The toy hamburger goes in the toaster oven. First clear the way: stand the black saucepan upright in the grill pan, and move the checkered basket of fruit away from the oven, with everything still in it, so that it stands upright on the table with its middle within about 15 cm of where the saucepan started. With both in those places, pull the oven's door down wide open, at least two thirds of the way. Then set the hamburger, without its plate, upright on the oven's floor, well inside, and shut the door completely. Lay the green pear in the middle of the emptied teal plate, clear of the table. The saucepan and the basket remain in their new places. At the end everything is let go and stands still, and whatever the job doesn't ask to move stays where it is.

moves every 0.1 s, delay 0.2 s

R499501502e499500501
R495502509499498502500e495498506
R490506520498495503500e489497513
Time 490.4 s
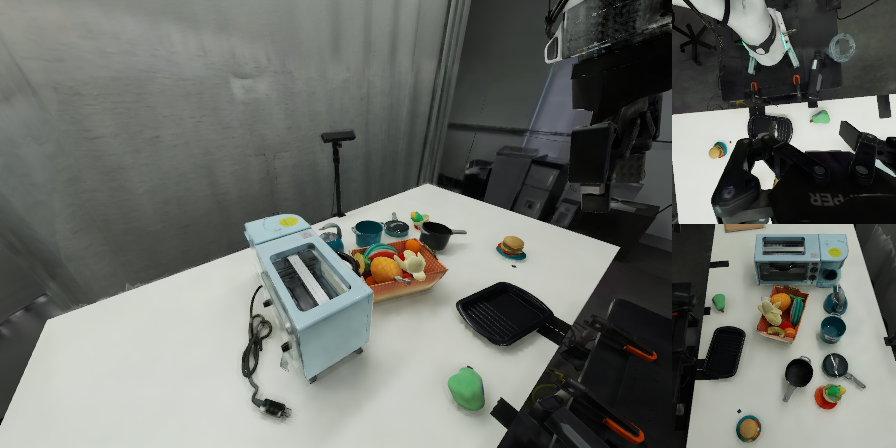C531 R591533318532593484416520449089e665449262

R484509534497491505500e481495522
R479514549496488507500e474494532
R476518564495486508500e467494543
R475524576494483509500e462496552
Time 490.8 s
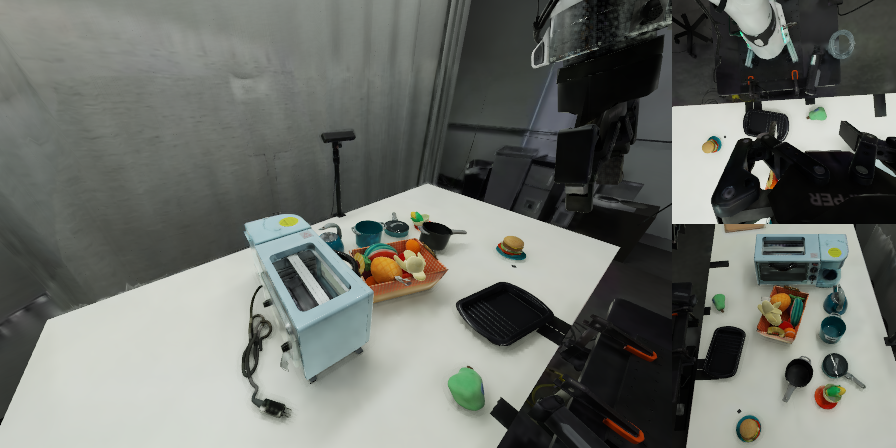C531 R587535324528595484419515443089e662448266

R475530587494481510500e459499561
R477537596495479511500e459504569
R481544603496478511500e461509575
R486551608497477511500e463515580
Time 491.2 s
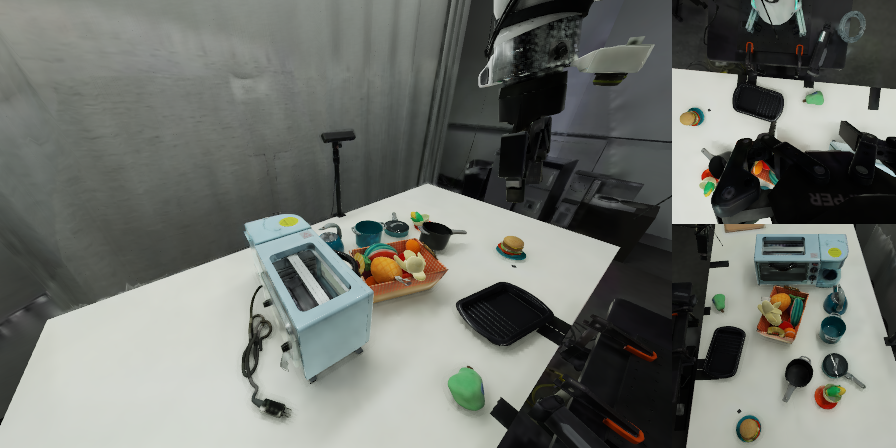C531 R580543347519597485429503429089e653448280

R493558611499476511500e466522582
R500564612500475510500e470529583
R509569611501475510500e477535583
R516572607502475509500e484540582
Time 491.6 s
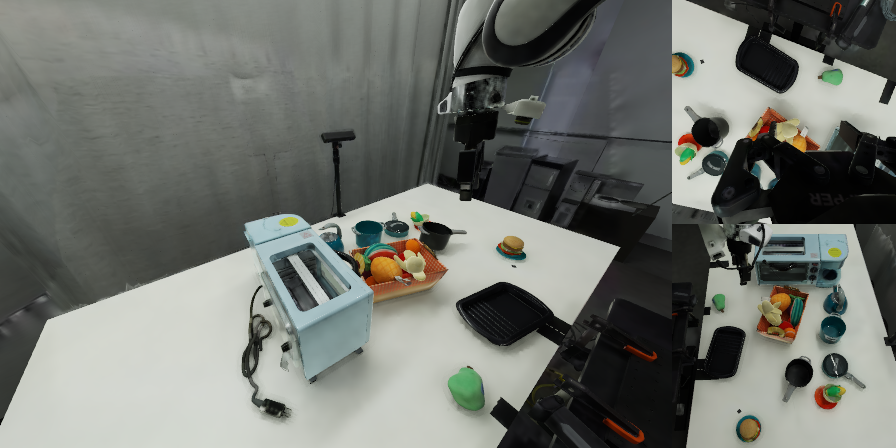C531 R578563383509599487450494414089e643453304

R523574602504475508500e490545577
R529575595504476506500e495548572
R534573586505477505500e499549565
R536570576505478504500e502549558
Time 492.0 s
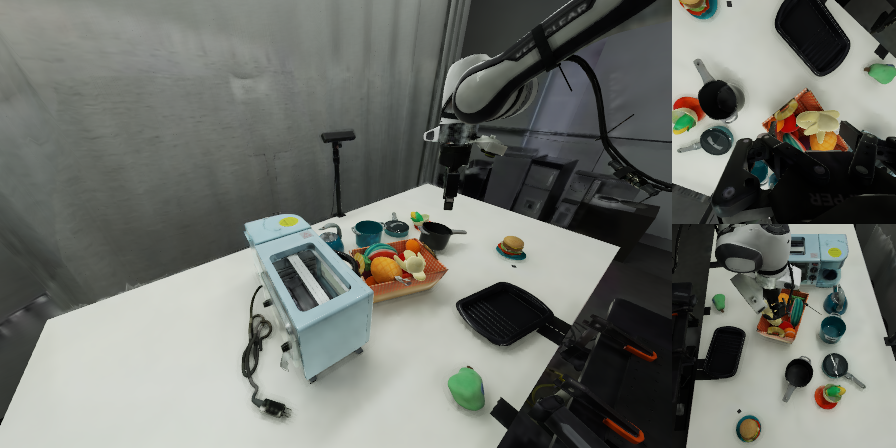C531 R586585412503600492472494404089e640465325

R536565566505480503500e505546549
R533557555505482502500e506543541
R529548545505485502500e507537533
R523536535504488501500e506529525
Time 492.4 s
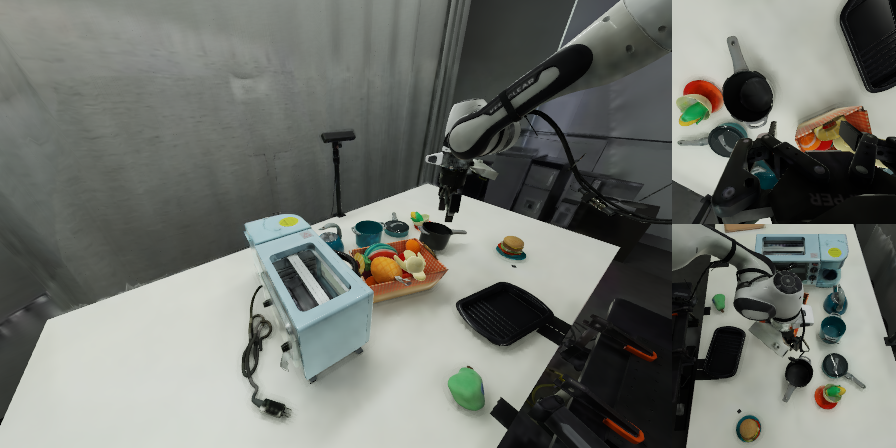C531 R597603428501600497489497401089e640475338

R516523525503491500500e504521516
R508511516502494500500e502512509
R503503510502496500500
R502500507501497500500
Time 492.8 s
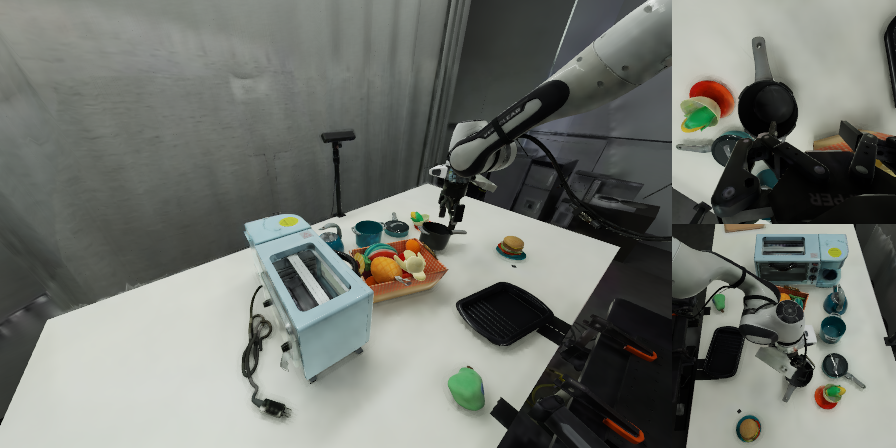C531 R602613436500600499498499400089e642483344

R502499505
R502500504
R503501503
R503501502
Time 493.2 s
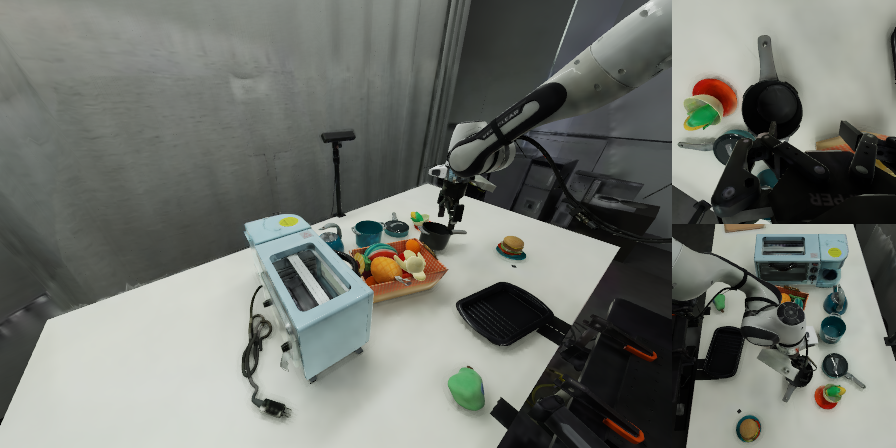C531 R602613437499600500499500400089e642483345

R503501502
R502501502
hold
hold
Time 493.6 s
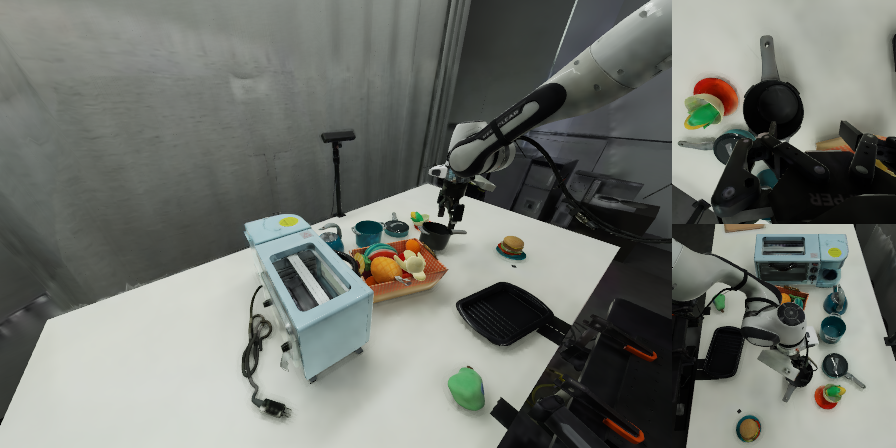C531 R602613438500600500500500400089e642484345

hold
hold
hold
R501514498500498500461
R502529497500495500461
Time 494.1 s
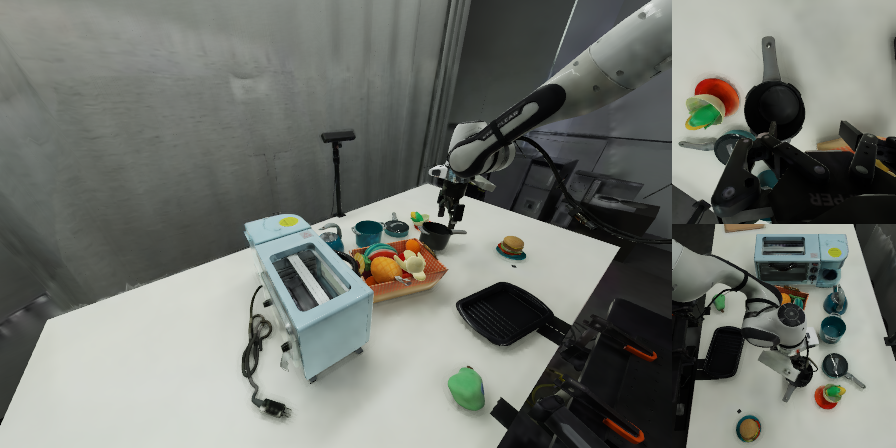C531 R603613438500600500500500400089e642485346

R503542496500493500464
R502550498501495500472
R501552500501497501481
R500536503501499501483
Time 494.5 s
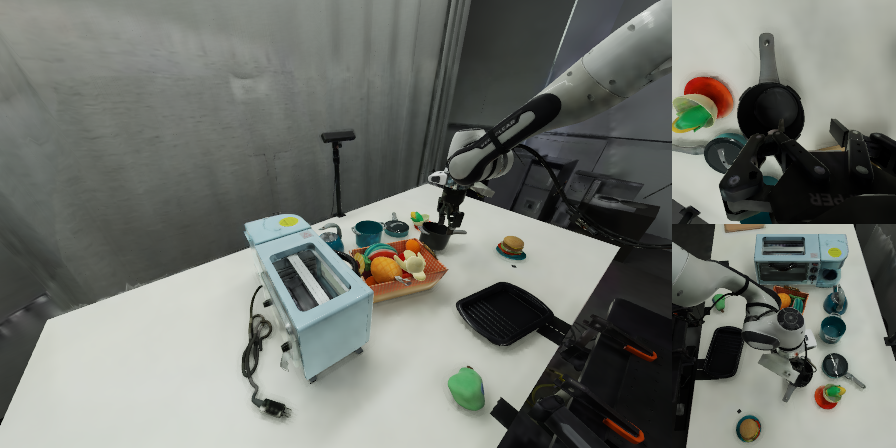C531 R604622436500600499506499400059e641488348

R499520505501499500491
R500506507502500500493
R499498506
R500496504
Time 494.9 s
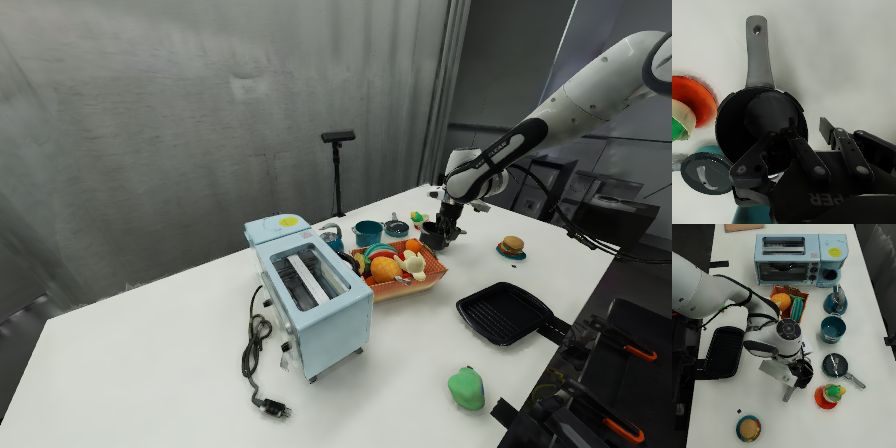C531 R604632436500600499507499400041e641494351

R500497503
hold
hold
hold
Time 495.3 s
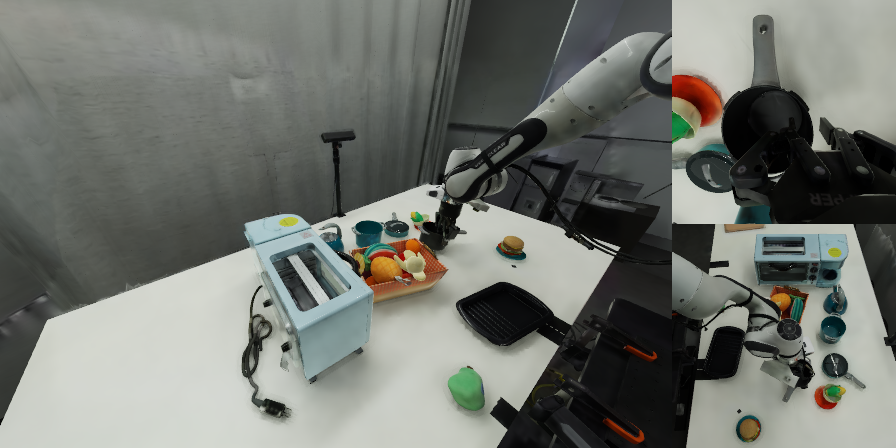C531 R603632437500600500507500400041e641495351

R500499498
R500499498500500500493
R500499497500500500493
R500499497499500500494
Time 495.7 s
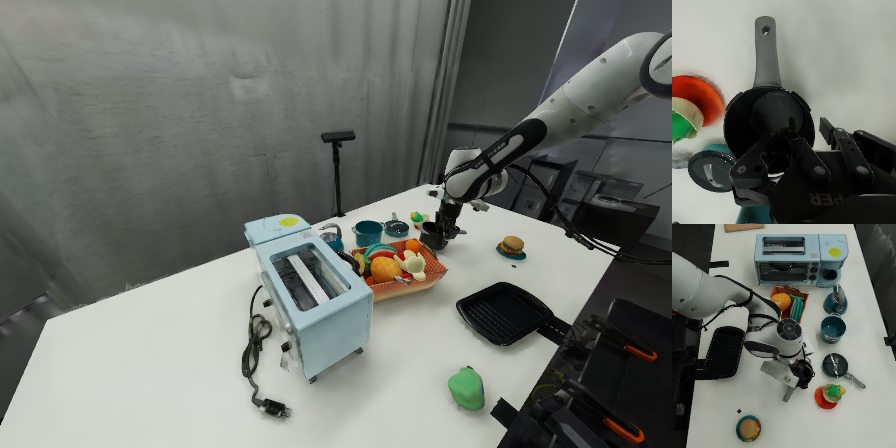C531 R603632438500600501507501400037e641495351

R501499498
R501499498
R501499498
R501499497
R501499497
R501499497
R501499497
R501499498499500500493
R500499498500500500493
R500499498500500500494
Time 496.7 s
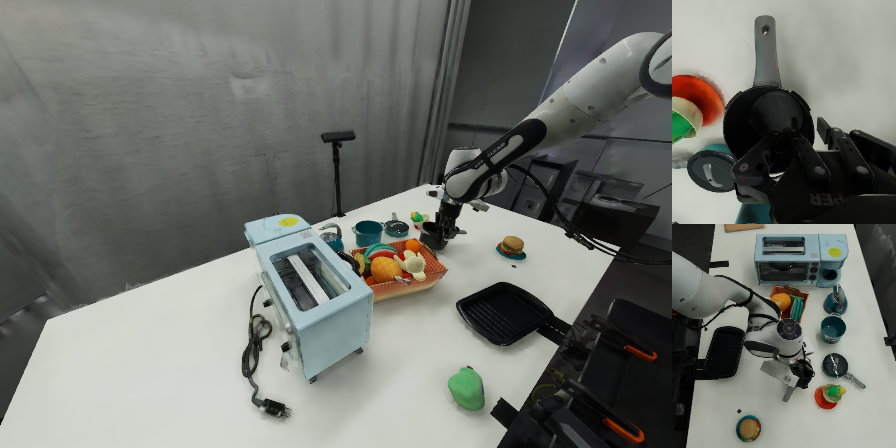C531 R603632437500600500507500400030e641494351

hold
hold
hold
hold
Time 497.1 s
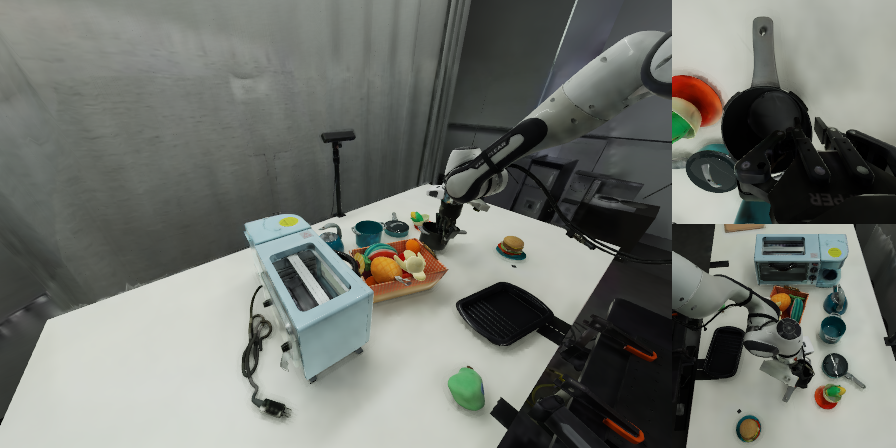C531 R604631437500600500507500400027e641494351

hold
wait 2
R500500501500500500473
R500500501500500500473
R500500501500500500476
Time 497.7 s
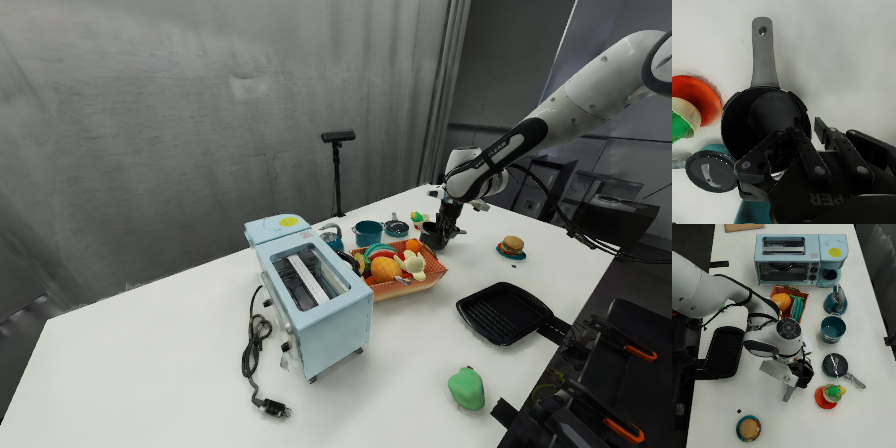C531 R604631437500600500507500400024e641494351

R500500501500500500485
R500500501500500500494
R500501501500500500495
R500502500500500500495
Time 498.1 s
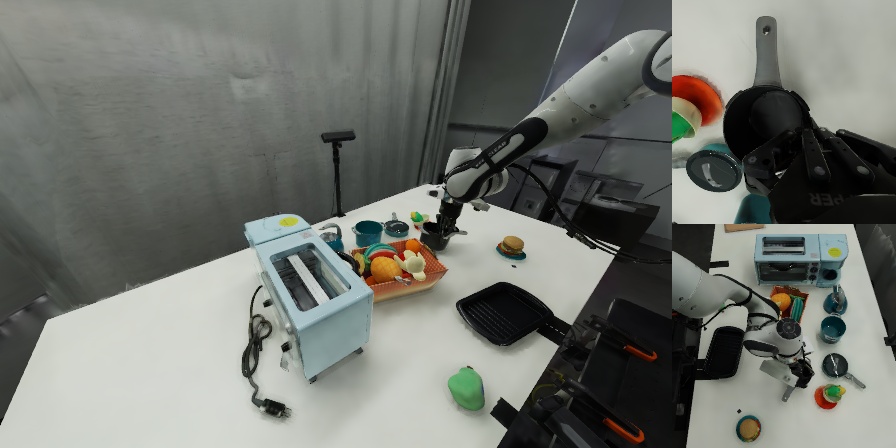C531 R604631437500600500507500400005e641494351

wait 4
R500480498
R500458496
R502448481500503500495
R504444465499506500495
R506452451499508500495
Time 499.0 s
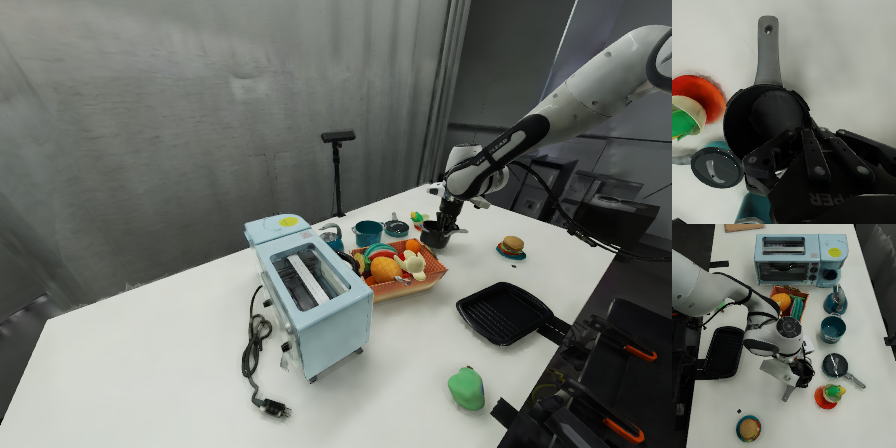C531 R604624437500600501506501400005e641488347

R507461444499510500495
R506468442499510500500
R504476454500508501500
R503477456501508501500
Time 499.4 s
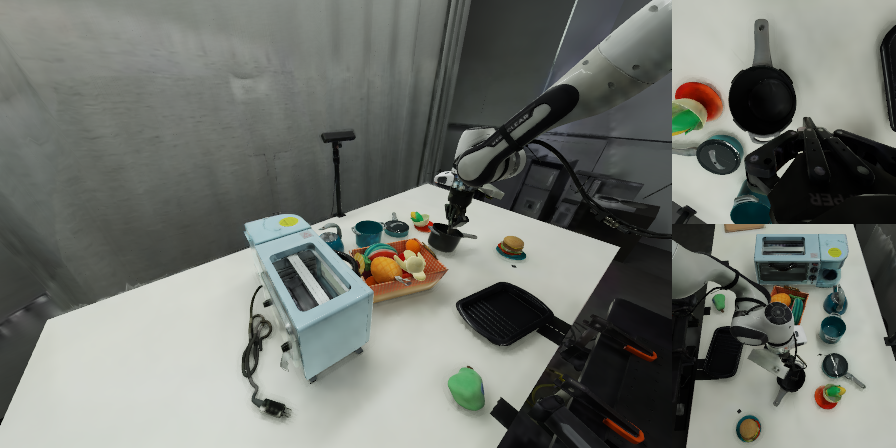C531 R606614423501600499499499400000e643476340

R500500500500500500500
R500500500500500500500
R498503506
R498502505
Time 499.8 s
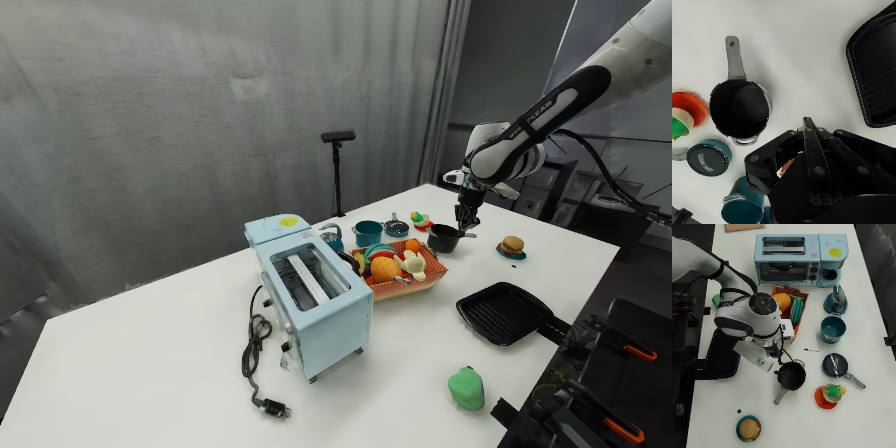C531 R607611417501600498497498400000e644471335

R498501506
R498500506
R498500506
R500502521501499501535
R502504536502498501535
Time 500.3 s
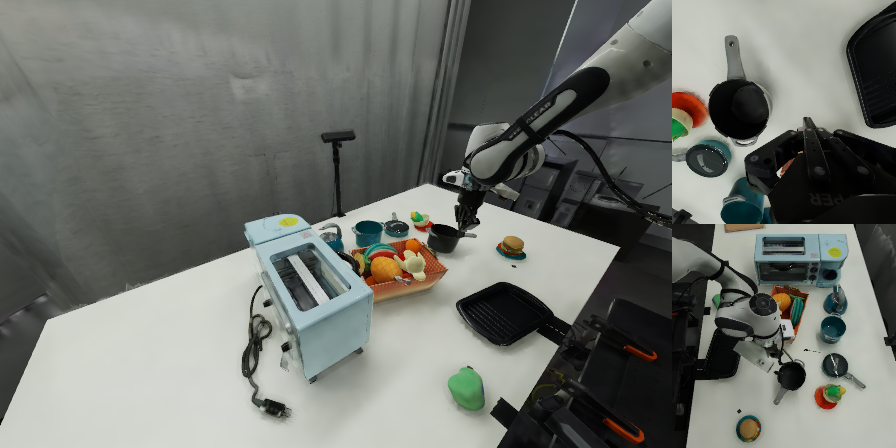C531 R608612417501600498497498400000e644472336

R504507548502497501533
R504513547502497501537
R504519543501497500529
R501530530500497500521
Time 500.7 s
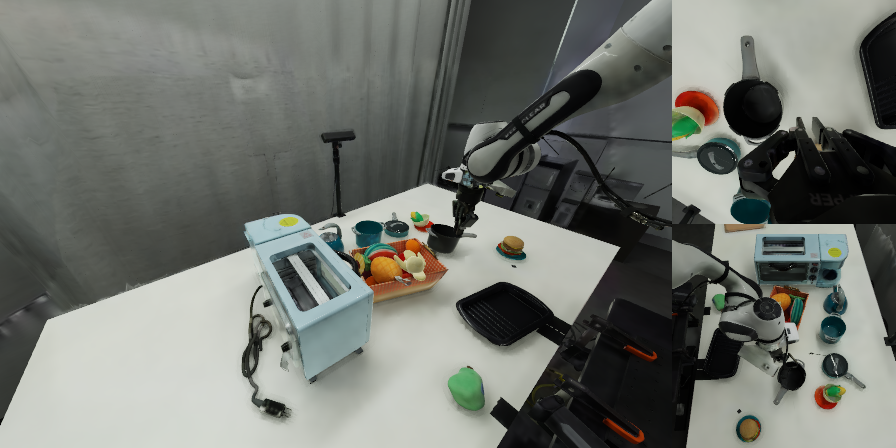C531 R609612426500600501498501400028e644475339

R499536519500498500512
R498537512
R498533510
R498526511
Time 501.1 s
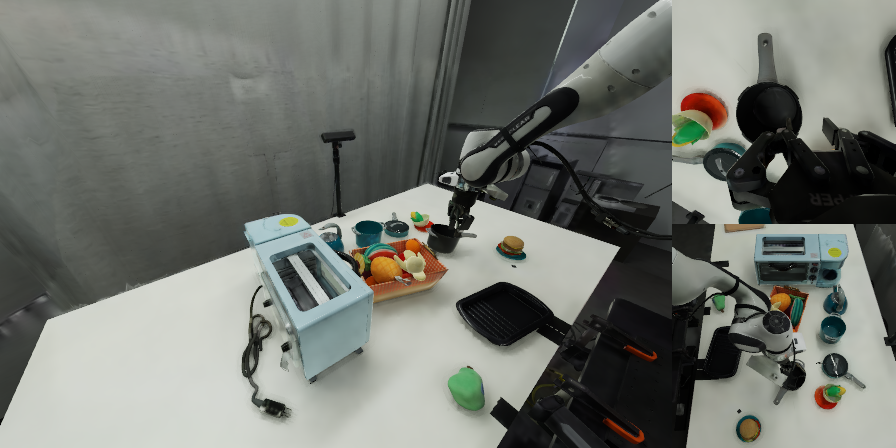C531 R609620431499600499499499400049e644482345

R499516511
R499513511
R499511510
R498511509
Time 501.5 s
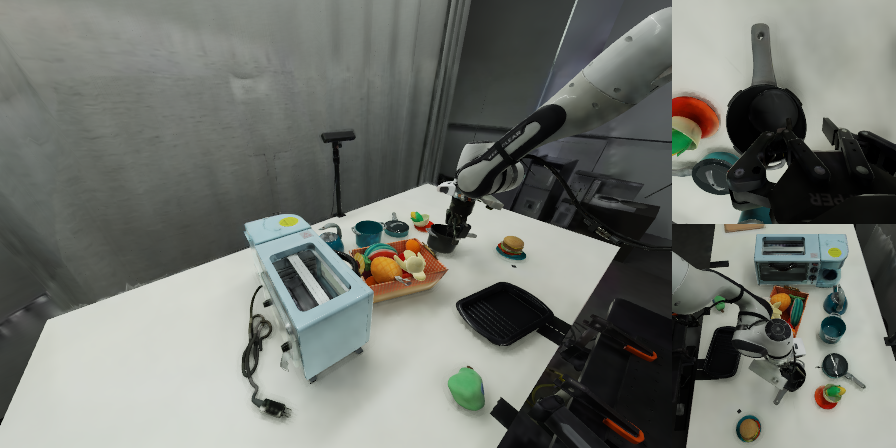C531 R609627432499600499499499400049e643487348

R498512509
R498513509
R499513509
R499512509
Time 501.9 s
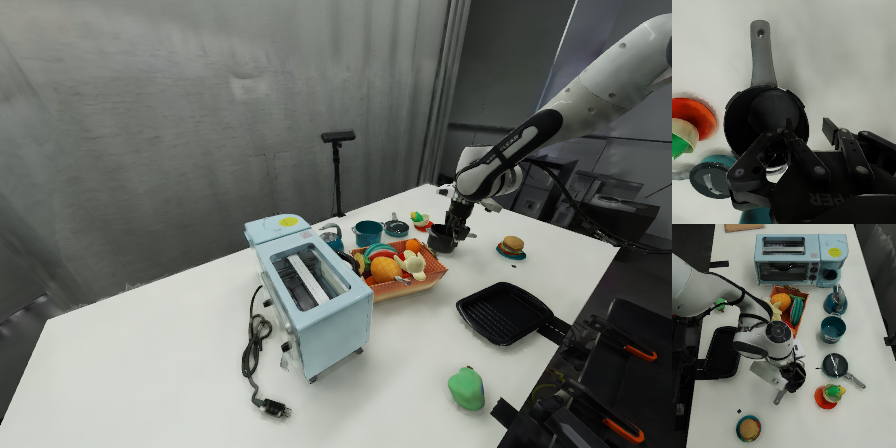C531 R609629432499600499499499400049e643489349

R499508508502498499492
R498505508502498499492
R498503508502498499494
R498502508502498499500
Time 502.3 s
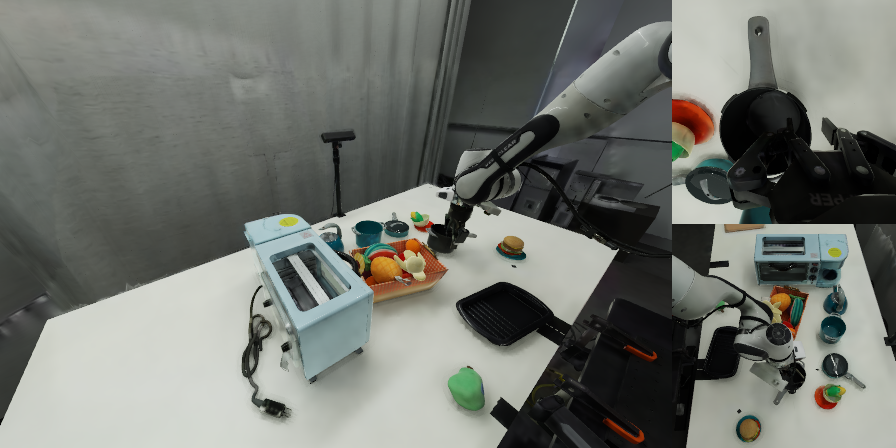C531 R610632432499600499499499400041e643490349

R498502508
R498503506
R498503504
R499502502
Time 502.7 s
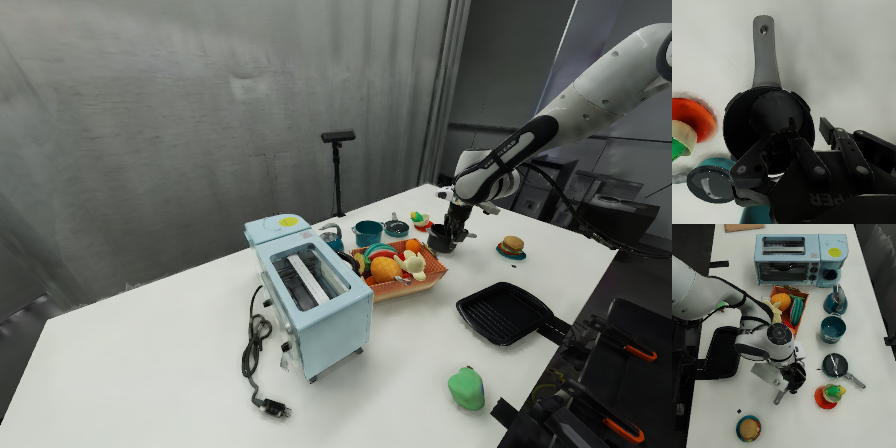C531 R609632433499600500501500400041e643491350

hold
hold
R501499500500501500493
R501499500500501500493
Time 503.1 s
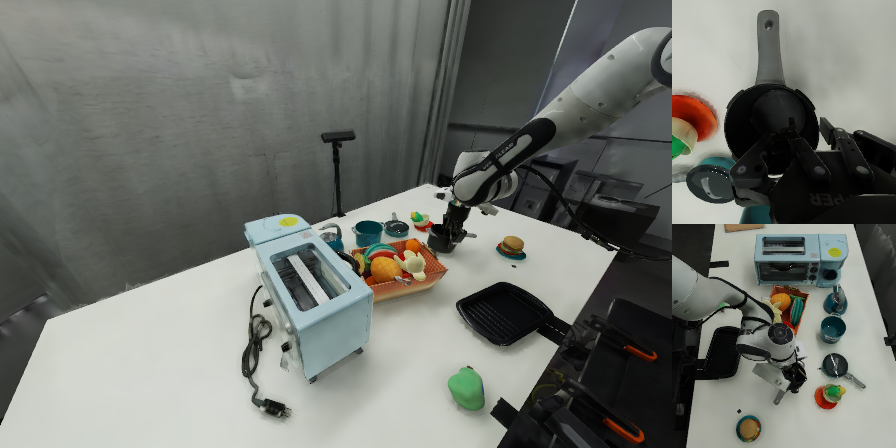C531 R609633434499600501501501400041e643492350

R500499499500501500494
hold
hold
hold
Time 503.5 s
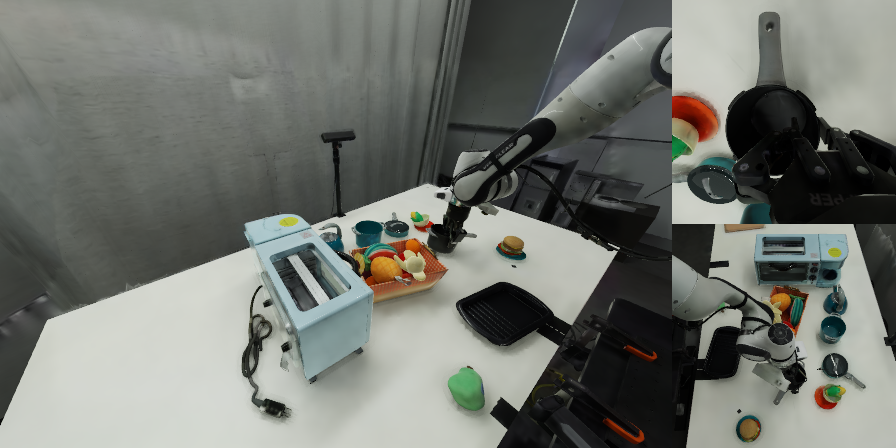C531 R609633434500600501501501400034e643492350

hold
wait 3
R500499499500500500493
R500499499500500500493
R501499499500500500494
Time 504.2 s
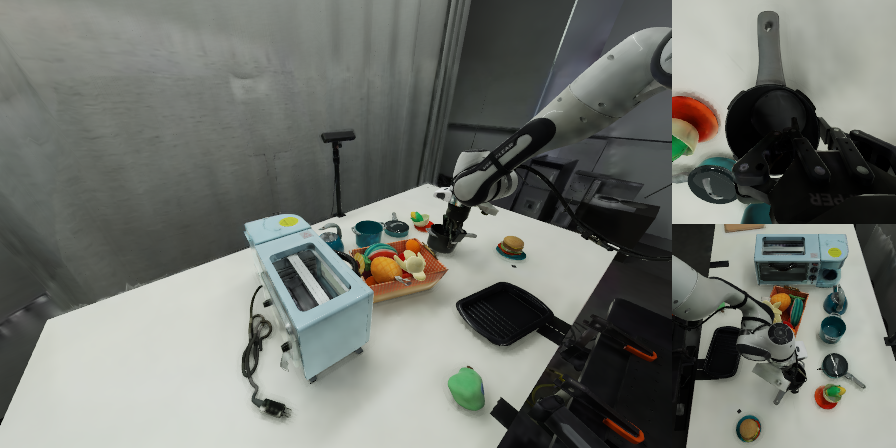C531 R609633434500600501501501400033e642492350

hold
hold
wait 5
R501499499500500500473
R501499499500500500473
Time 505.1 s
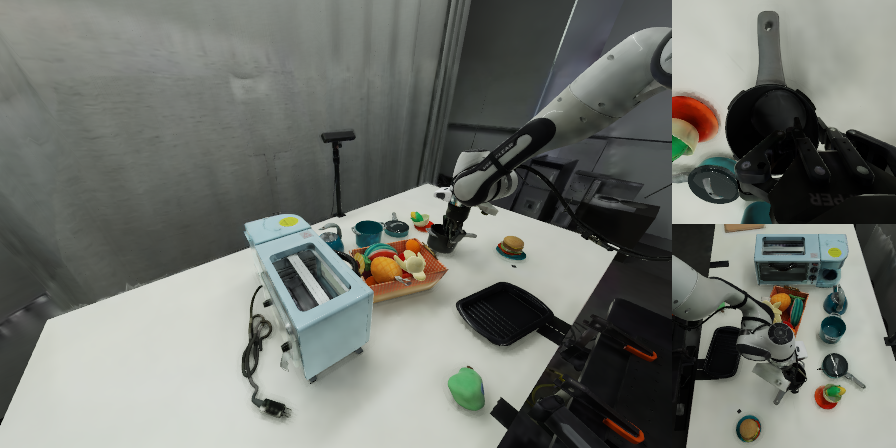C531 R609633434499600501501501400025e642492350

R501499499500500500476
R500499499500500500485
R500499499500500500494
hold
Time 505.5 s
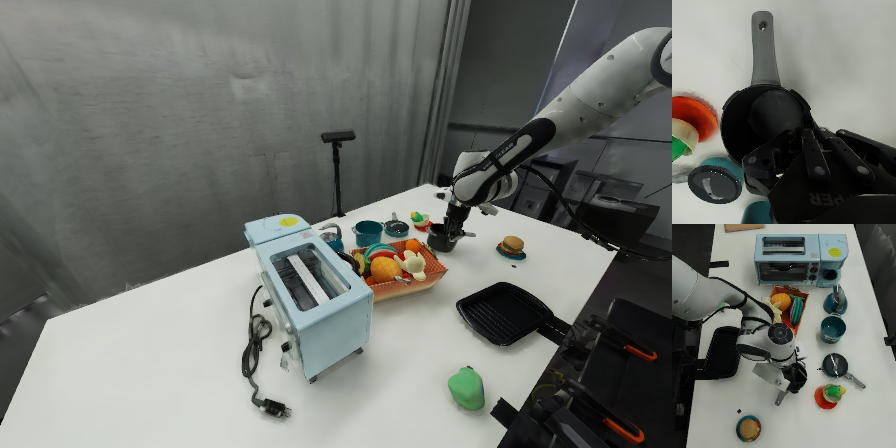C531 R609632434499600501501501400004e642492350

hold
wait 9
R501478498
R502457495
R506452482500502500496
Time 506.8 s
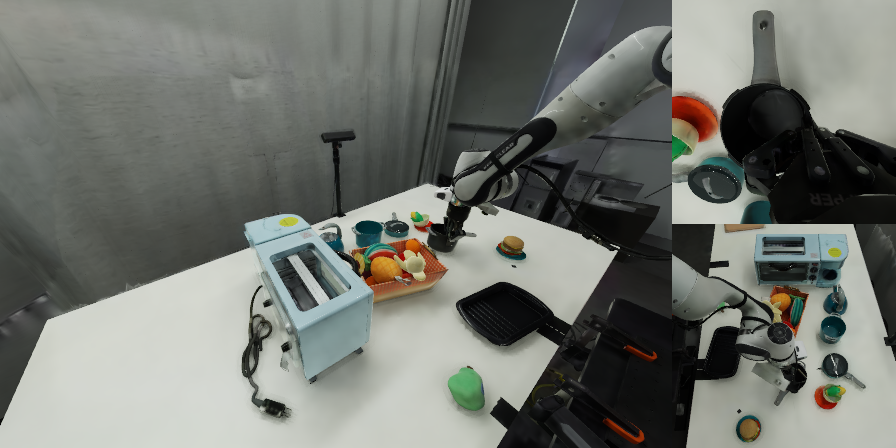C531 R609632434499600501501501400004e643489349

R510455468499505500496
R513464455498507500496
R511477459498507501496
R511482458498507501496
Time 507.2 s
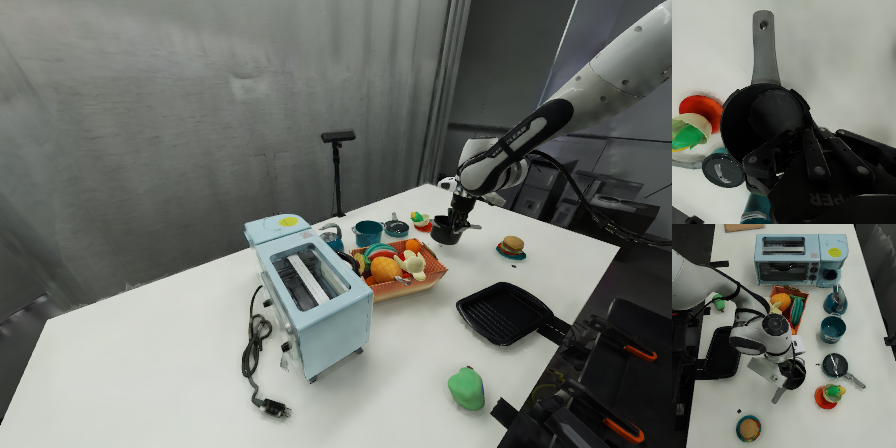C531 R611620429501600502497502400004e644481344

R511484458499508502496
R512484456500508502496
R508486467501506502496
R508484466501507502496
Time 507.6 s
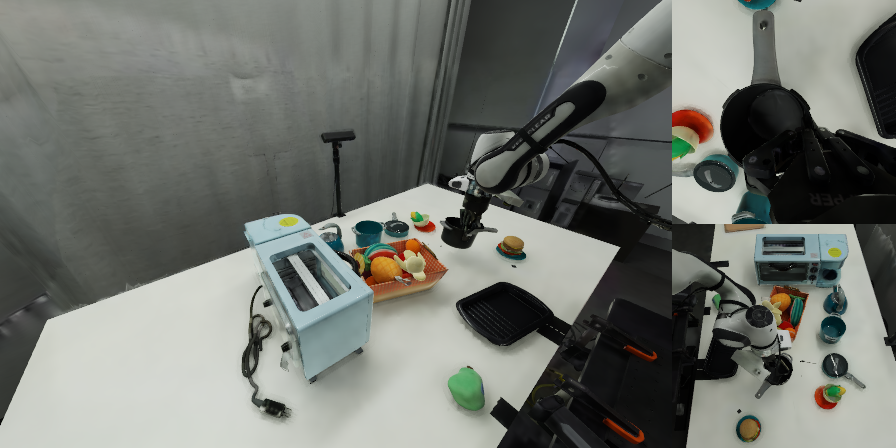C531 R615617416502600500490500400004e645472337

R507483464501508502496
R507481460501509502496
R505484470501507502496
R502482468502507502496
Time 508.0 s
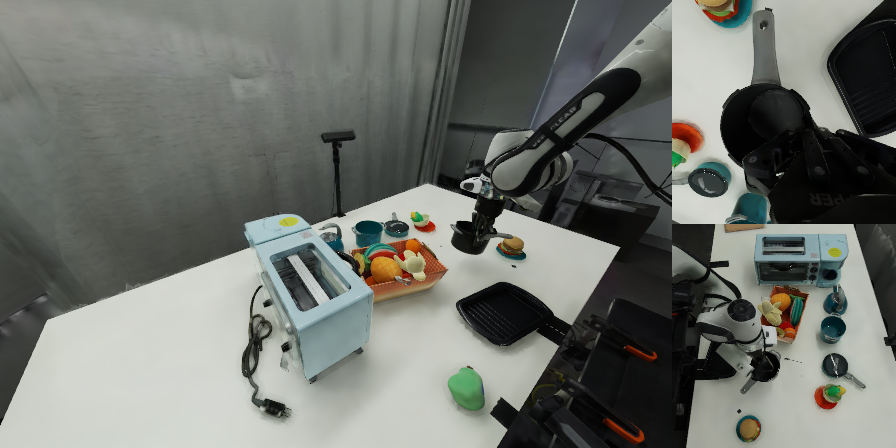C531 R618614405501600499483500401004e647466330

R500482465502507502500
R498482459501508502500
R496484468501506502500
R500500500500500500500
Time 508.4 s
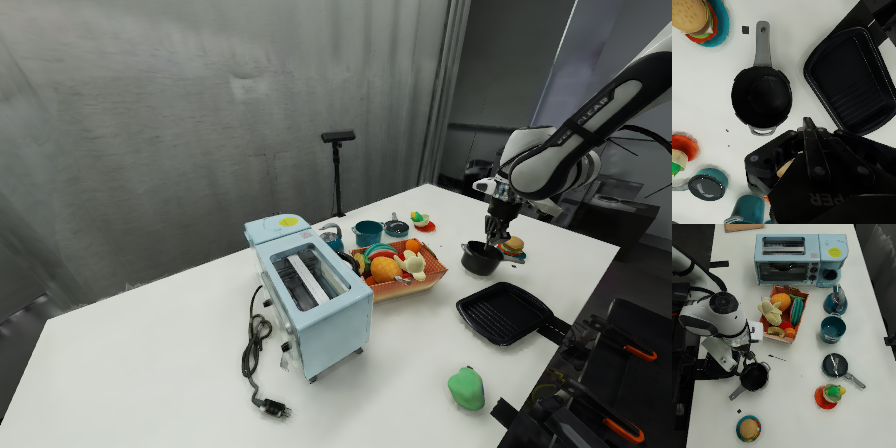C531 R621611394501600500477500403000e648460322

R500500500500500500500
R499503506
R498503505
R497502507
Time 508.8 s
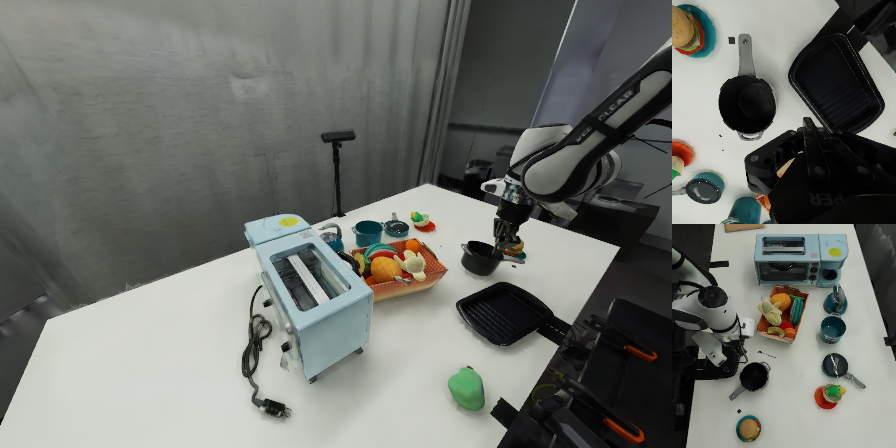C531 R622609389502600499475500403000e648458318

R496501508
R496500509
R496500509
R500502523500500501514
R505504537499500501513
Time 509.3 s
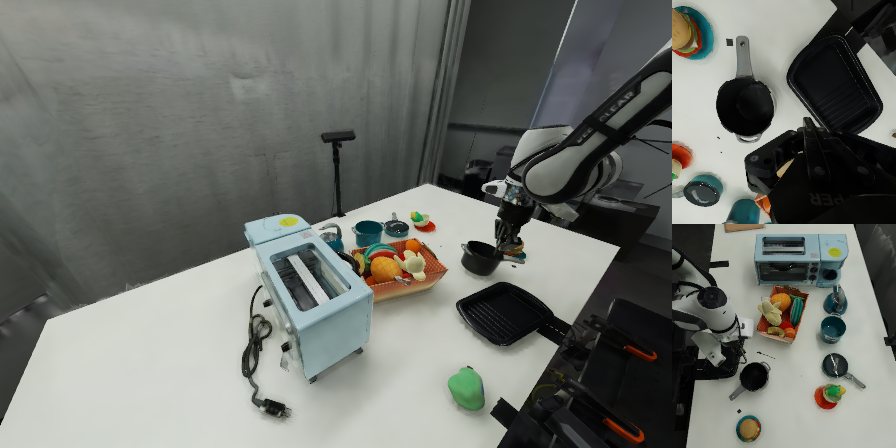C531 R622610389502600499475499403000e649458319

R510507547498500502511
R514510550496499502515
R515512551495499502513
R514513551495499502512
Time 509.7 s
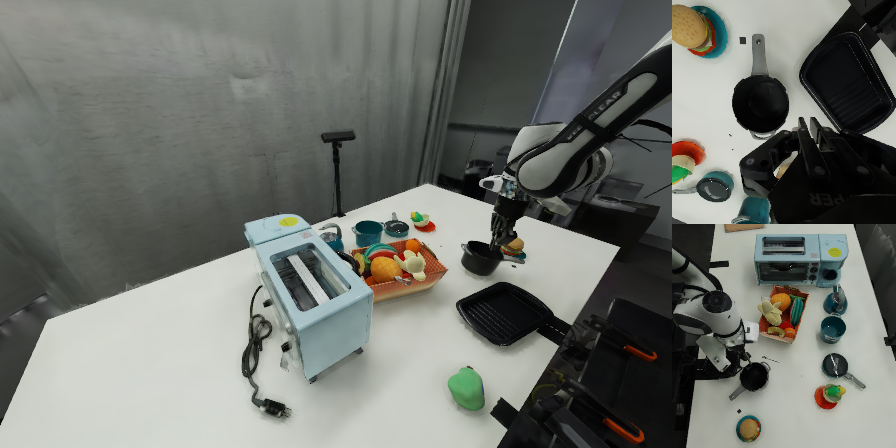C531 R625609401501600500473500404018e649461324

R512513551495499503517
R510512548495499503512
R508512544495499503511
R506511536495499503500
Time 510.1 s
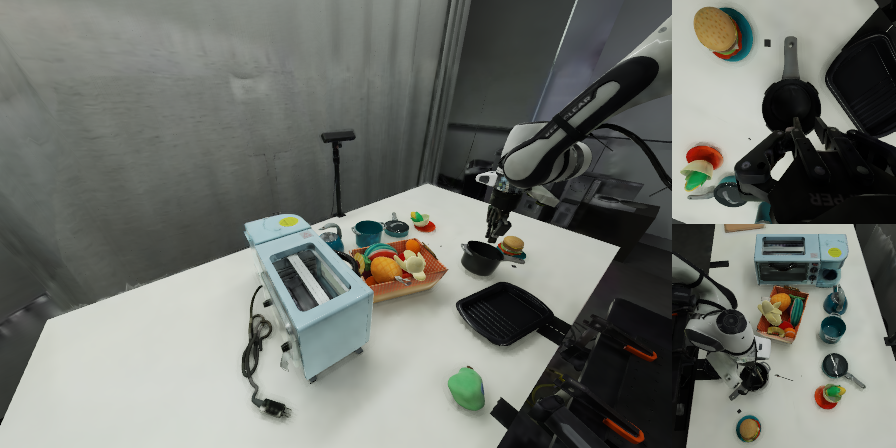C531 R629611413501600498473499404036e651466331

R504510530495499503510
R503509525495499503510
R502507521496499503508
R501506518496498503500
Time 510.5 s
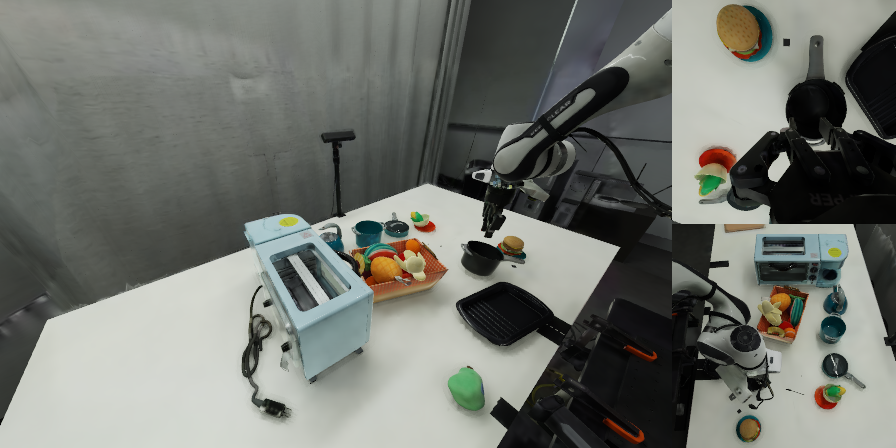C531 R632613423500600496472496404049e652471337

R500506514496498503500
R500505512497499503500
R500505511497499503500
R501505511497499503500
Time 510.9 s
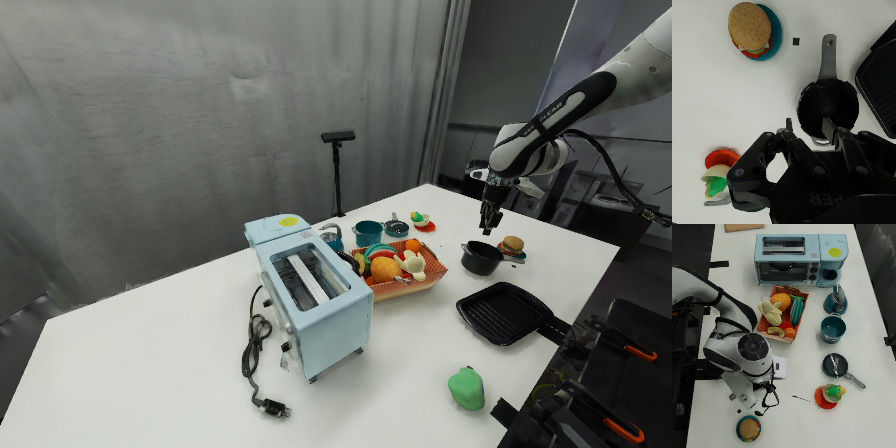C531 R633614427500600496472496404049e652474340

R501505509496498503500
R500505507497498503500
R498504504497498503500
R497504502497499503500
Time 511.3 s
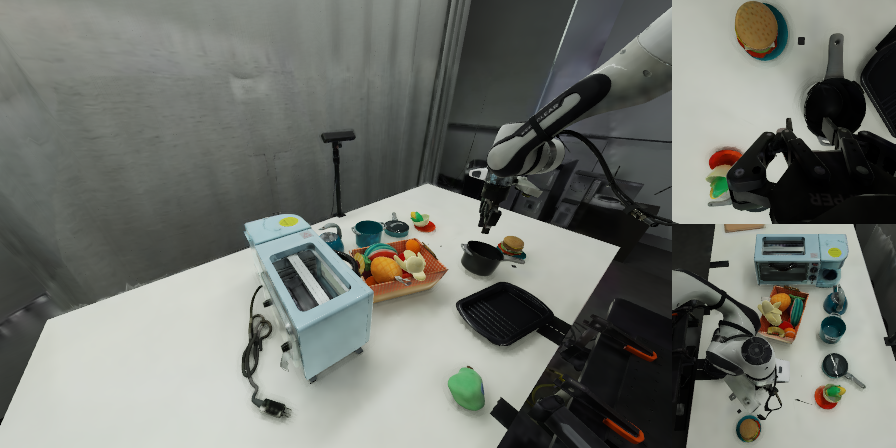C531 R634614430499600495472495404049e653476341

R497504501497499503500
R497503500497499503500
R498503501498499502500
R498502501
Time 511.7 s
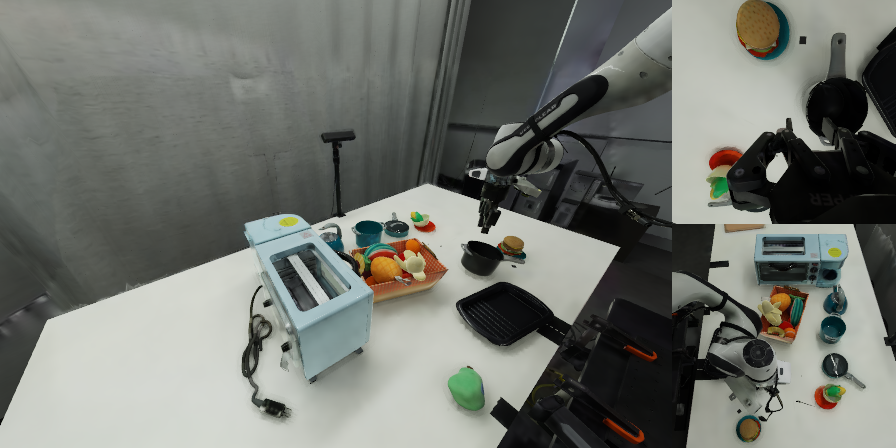C531 R634614430498600494473494404049e653477342

R498501500
hold
hold
hold
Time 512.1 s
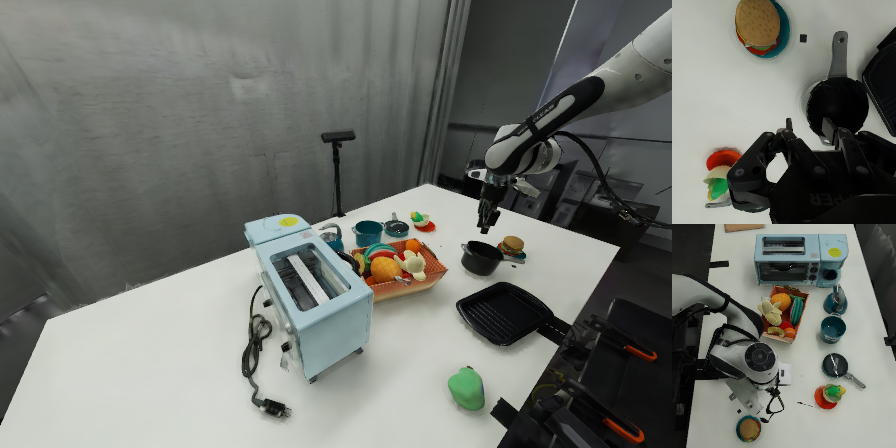C531 R633615430497600493473492404049e653478343

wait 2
R502514495
R503528491499500500500
R503539487
R503534490
R502533494
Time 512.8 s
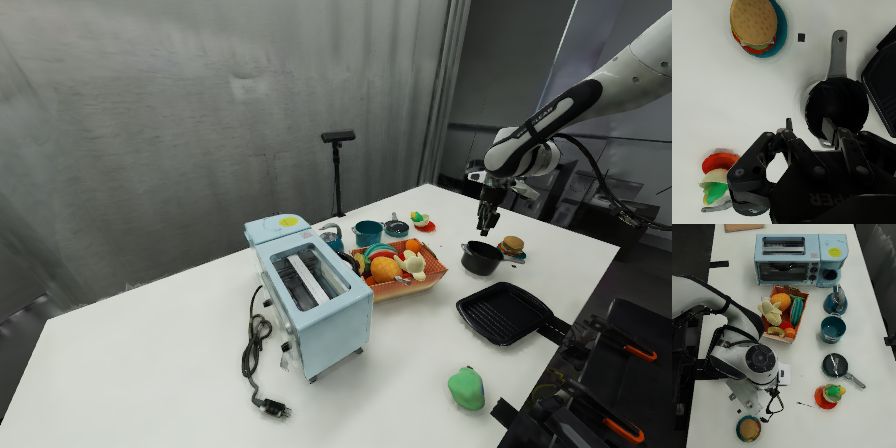C531 R634620428497600490473490404049e653480344

R501527497
R501524499
R501521500
R501518501
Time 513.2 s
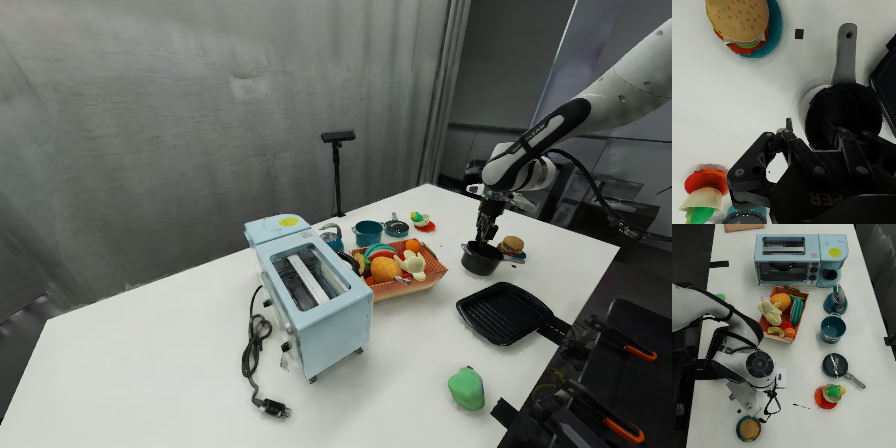C531 R634629426497599489473489404049e653484347

R501512503502499499494
R501507504502499499494
R501503505503499499500
R501502505503499499500
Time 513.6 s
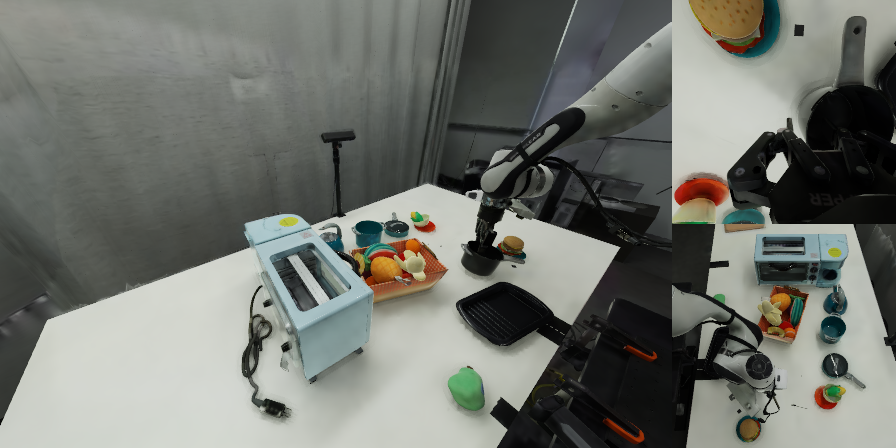C531 R634633425496599489473489404043e653486349

R502502504503499499500
R502502503
R502502501
R502502499
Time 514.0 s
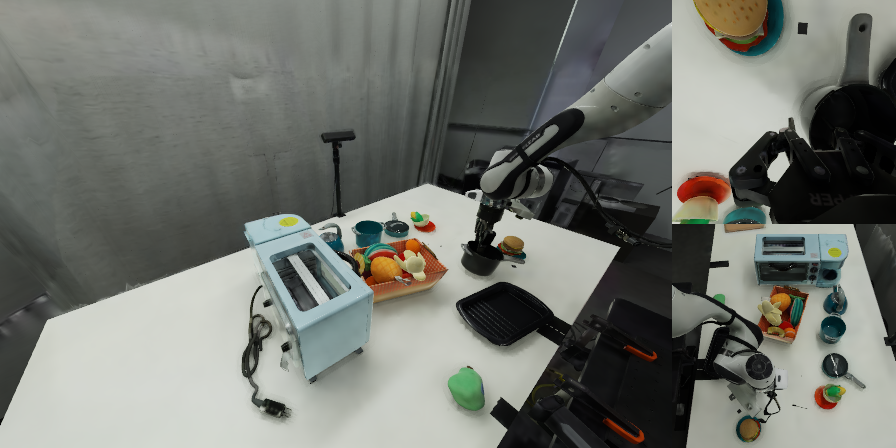C531 R633633426496600491473490404043e653487349

R502501499
R502500498
R501499498500500499495
R501499498500500499495
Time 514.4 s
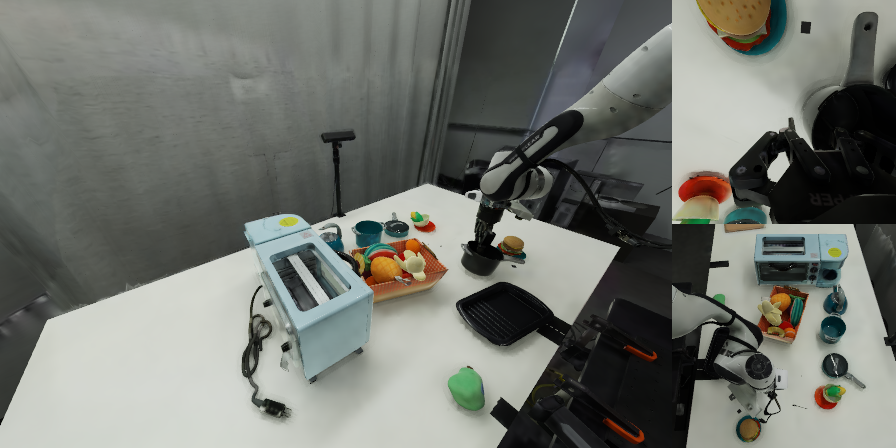C531 R634633427497600492474491404042e653487349

R501499498
R501499498
R500498499
R500498499
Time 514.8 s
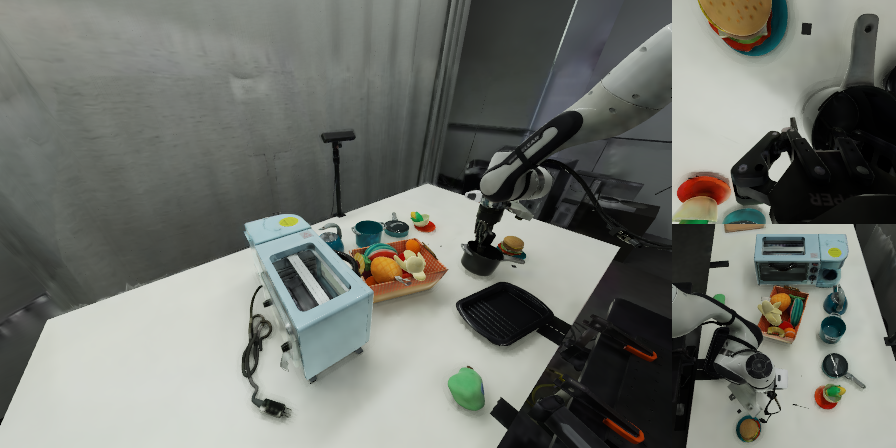C531 R634634426498600492474491404037e652487349

R500498499
R500498499
R500498499
R500498499
R500498499500501500495
R500498499500501500495
R500498499500500500495
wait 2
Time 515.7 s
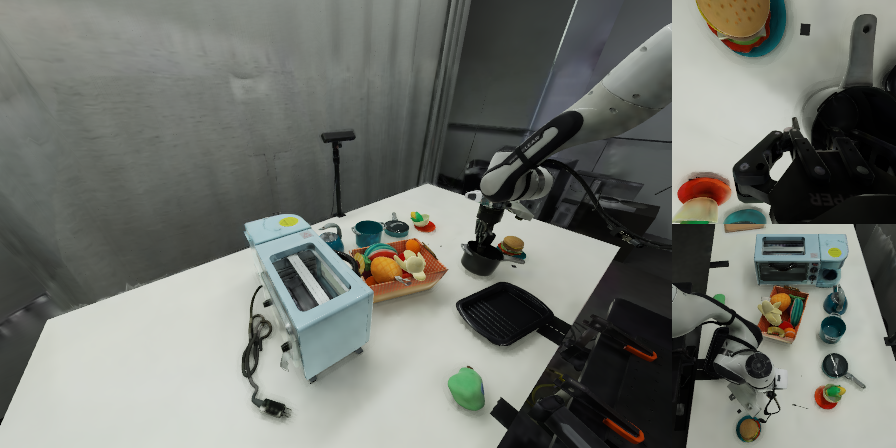C531 R634633426498600492474491404032e652487349

hold
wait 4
R500500501500500500495
R500500501500500500495
hold
